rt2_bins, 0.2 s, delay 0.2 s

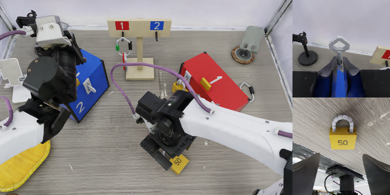R 164 -103 72, -3 -2 -100, 72 -70 -1, 77. L 426 194 292, 98 14 13, 13 -99 9, 10. Camera 5 0 720, 48 -2 -88, -1 -100 2

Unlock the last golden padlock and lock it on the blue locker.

0 128 128 124 128 128 128 27 128 128 128 128 128 128 255
